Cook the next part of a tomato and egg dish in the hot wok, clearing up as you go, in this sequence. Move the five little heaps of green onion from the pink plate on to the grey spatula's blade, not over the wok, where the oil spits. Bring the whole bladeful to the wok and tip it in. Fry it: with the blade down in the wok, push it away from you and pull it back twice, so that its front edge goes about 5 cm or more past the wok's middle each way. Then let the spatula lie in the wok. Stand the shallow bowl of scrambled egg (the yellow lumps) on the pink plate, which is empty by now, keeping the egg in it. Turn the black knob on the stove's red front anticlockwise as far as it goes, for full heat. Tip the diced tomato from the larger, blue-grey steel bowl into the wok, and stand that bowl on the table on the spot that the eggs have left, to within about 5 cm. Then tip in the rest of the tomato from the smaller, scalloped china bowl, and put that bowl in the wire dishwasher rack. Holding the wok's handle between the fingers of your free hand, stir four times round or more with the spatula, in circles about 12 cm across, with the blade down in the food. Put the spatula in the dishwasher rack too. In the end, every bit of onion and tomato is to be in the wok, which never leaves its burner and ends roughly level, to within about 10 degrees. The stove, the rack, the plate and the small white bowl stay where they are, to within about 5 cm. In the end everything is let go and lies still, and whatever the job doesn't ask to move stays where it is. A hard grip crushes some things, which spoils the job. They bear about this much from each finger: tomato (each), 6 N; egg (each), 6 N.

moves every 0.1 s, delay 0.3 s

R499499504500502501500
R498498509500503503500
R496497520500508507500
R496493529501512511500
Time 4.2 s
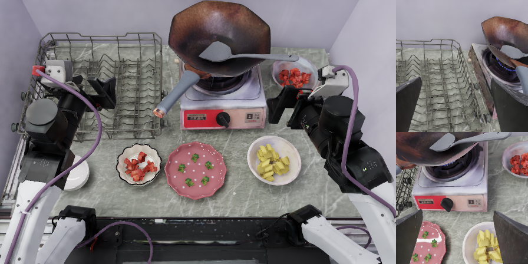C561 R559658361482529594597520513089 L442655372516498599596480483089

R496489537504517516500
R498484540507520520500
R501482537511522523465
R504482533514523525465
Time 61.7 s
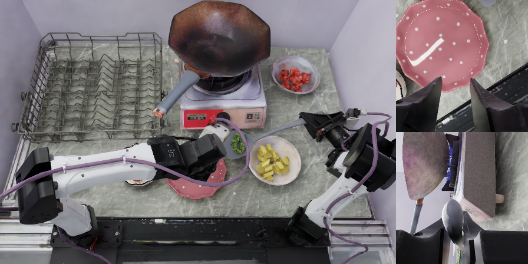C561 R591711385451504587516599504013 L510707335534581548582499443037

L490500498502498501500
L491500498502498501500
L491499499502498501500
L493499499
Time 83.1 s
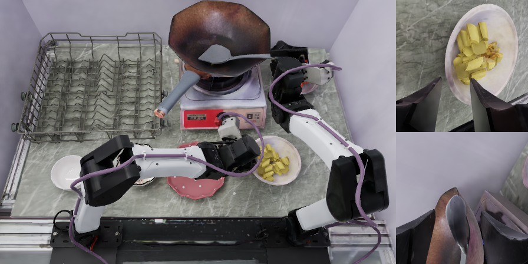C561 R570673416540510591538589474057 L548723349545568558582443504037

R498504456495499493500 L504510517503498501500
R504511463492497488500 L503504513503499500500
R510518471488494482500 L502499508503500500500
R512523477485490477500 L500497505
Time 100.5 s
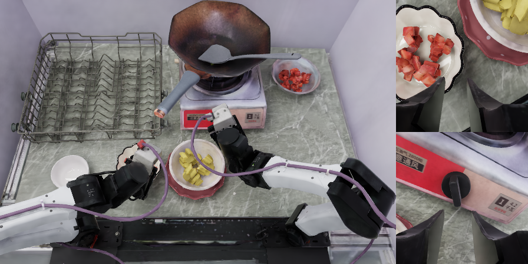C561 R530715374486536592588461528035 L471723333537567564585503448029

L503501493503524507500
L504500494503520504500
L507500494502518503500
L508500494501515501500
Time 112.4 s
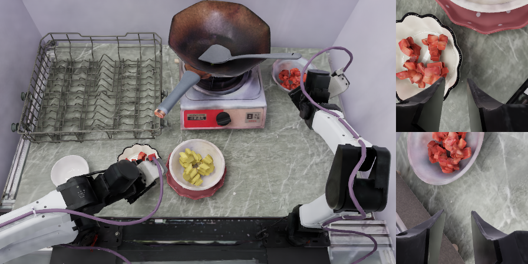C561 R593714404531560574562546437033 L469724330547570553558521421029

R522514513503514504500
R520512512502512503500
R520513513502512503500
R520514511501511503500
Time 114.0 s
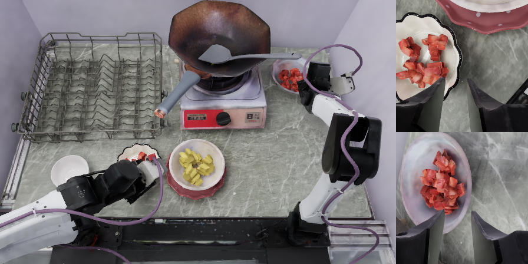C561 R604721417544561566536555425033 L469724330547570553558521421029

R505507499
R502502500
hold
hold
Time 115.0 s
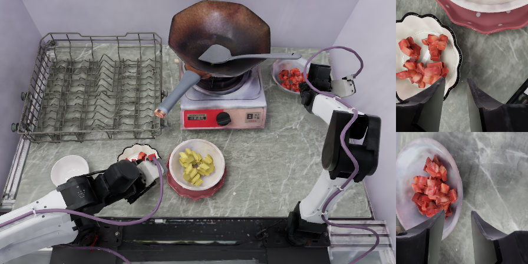C561 R607724417547562562533553422033 L469724330547570553558521421029

R509513514
R505508513501497500500
R501505513501496500500
R499502510501496500500
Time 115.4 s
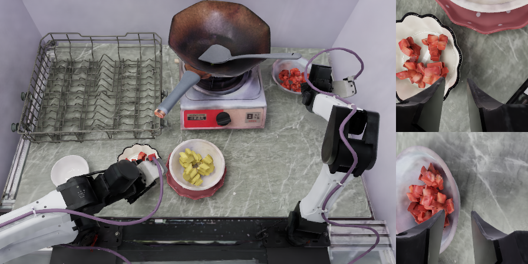C561 R610728419549562561531553421033 L469724330547570553558521421029

R499503509501495500500
R499505507500495500500
R500507507500495500500
R500508508499496500500
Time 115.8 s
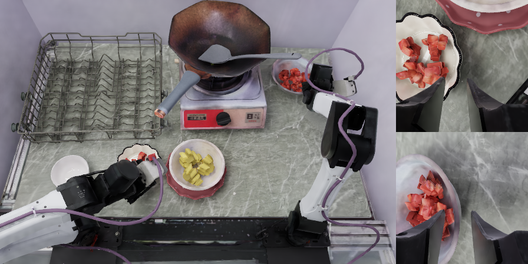C561 R612730422549562562530554422033 L469724330547570553558521421029

R498505507499495500500
R497502505499495500500
R496500503500495500500
R496500502500496500500
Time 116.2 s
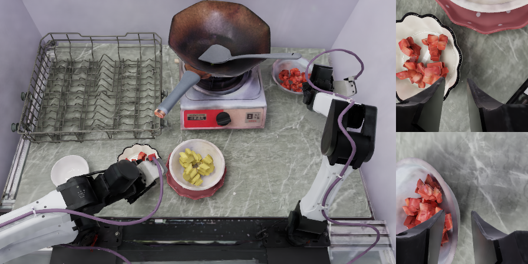C561 R614732423549561562530554422033 L469724330547570553558521421029

R496500502500496500500
R495501501499496501500
R496501501499496501500
R497501501499497501500
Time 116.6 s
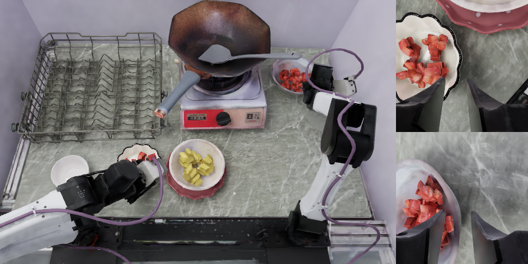C561 R614732424549561562531555422033 L469724330547570553558521421029

hold
hold
hold
hold
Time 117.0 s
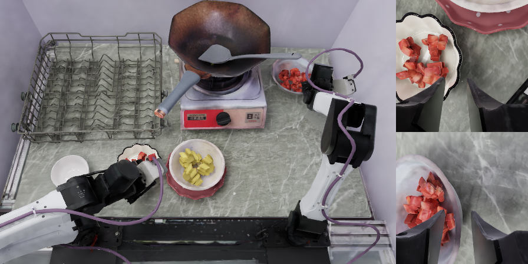C561 R613732424547562564533554423033 L469724330547570553558521421029

R500501498
R500502498
R500502498
R500502498499501500467
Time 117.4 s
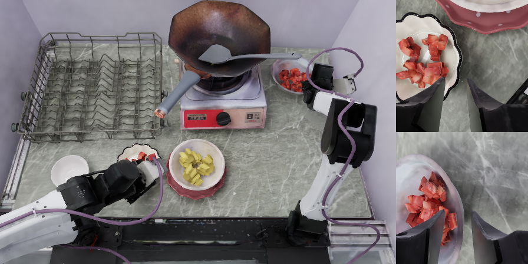C561 R613732425546561564534555423033 L469724330547570553558521421029

R500502498499501500467
R500502499500501500479
R501502498499501500491
R501502498499501500491
R501502498499501500491
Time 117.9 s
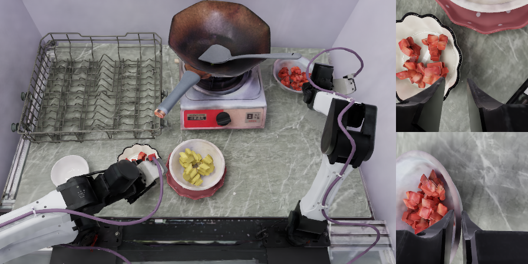C561 R612732425546562564534555423010 L469724330547570553558521421029

R501498498
R500494498
R500485498
R500476498
R500470498
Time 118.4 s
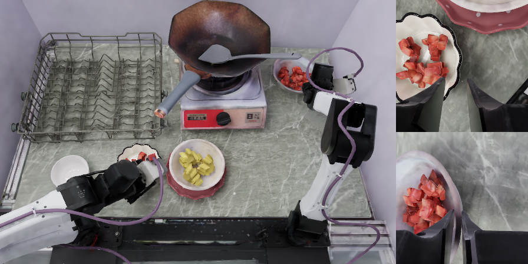C561 R612732425546562564534555423010 L469724330547570553558521421029

R500465498
R500467498503500499491
R500469500505500499491
R501471503506500499491
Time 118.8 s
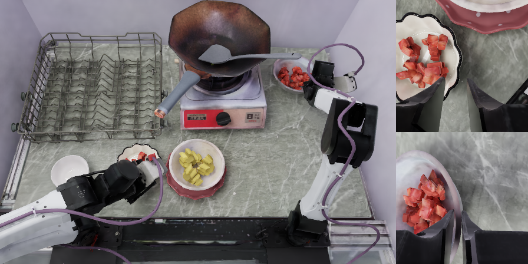C561 R613731424546564561533552421010 L469724330547570553558521421029

R501472505507500498491
R501472505507500498491
R501472505507500498491
R501473505507500498491
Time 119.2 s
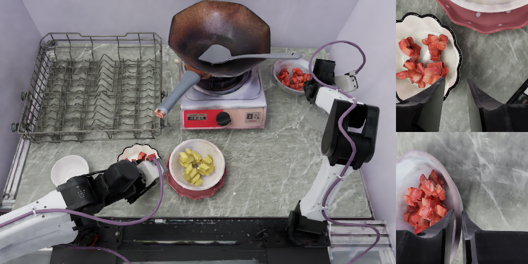C561 R612730423545566560533550420010 L469724330547570553558521421029

R502475508508501499491
R502478509508501499491
R501485509506501499491
R501491508505501500491
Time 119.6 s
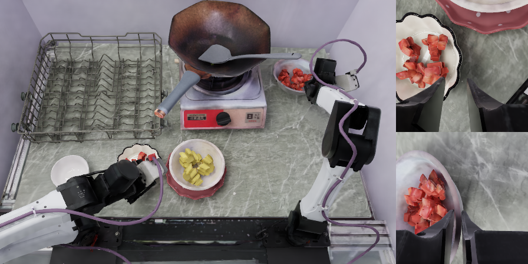C561 R612727422546566559534549420010 L469724330547570553558521421029

R501494508504501500491
R500495508504500500491
R500496507503500500491
R500497505
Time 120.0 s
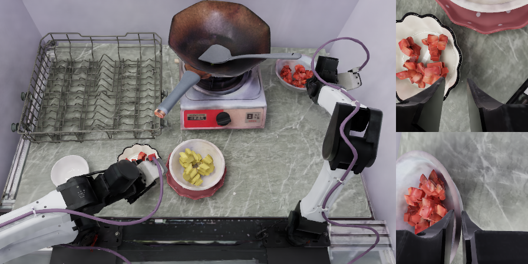C561 R613724422547564561534551421010 L469724330547570553558521421029

R499499503
R499501501
R499503500
R499504499
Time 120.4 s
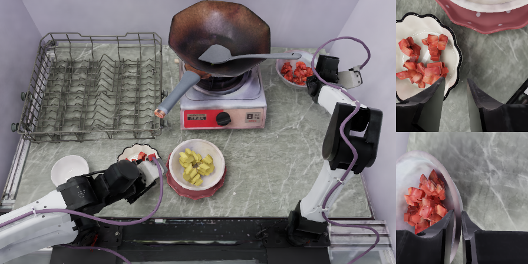C561 R613722424547562563534553423010 L469724330547570553558521421029

R499504499
R499504499
R499504499
R499504499
R500504499
R500504499
R500500497500500500491
R499497494501499499491
R499486488502498496491
R498475481504497493491
R499457473506496488491
R501441471509495485491
R505428476511495483491
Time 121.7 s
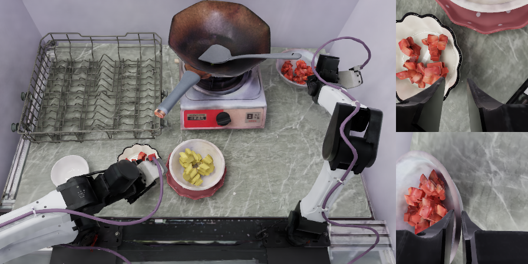C561 R613721424547561564534554423010 L469724330547570553558521421029

R506426481511495483491
R506430489508496485491
R505436493505496487491
R501438503502496489491
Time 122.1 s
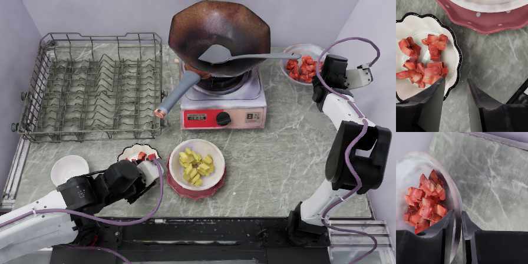C561 R613705416551550570543556429010 L469724330547570553558521421029

R497435509501496491491
R488435514501496492491
R480442518500495494491
R468460522496494495491
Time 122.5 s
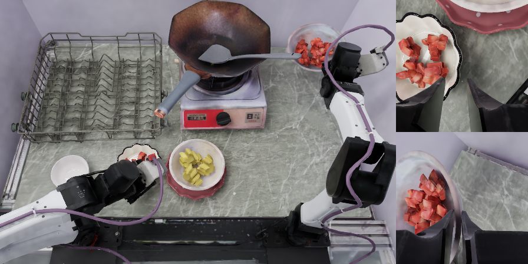C561 R614684417553538576551557436010 L469724330547570553558521421029

R461478525492493495491
R459497521490493495491
R460504516489493495491
R465506510491495495491
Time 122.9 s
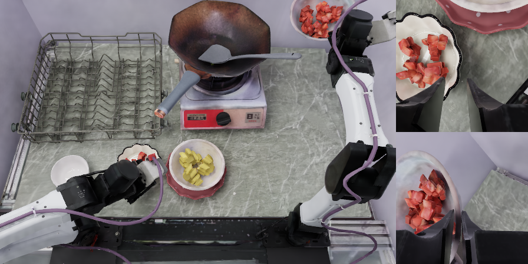C561 R608657424551526582557561445010 L469724330547570553558521421029

R466503509493496494491
R464502508495496493491
R463502508495495492491
R461508508495495491491
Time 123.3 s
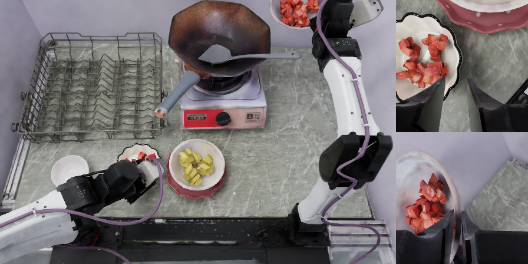C561 R594654430545529585563557447010 L469724330547570553558521421029

R461512507495495490491
R464516506495496490491
R465522505495497489491
R467526505495498487491
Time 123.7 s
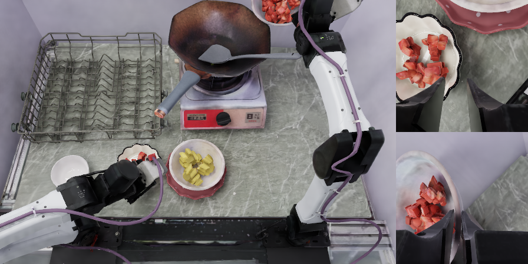C561 R580652432541528587569553451010 L469724330547570553558521421029

R476524505496499488491
R480527505497499486491
R484530504497500483491
R486524504500499479491
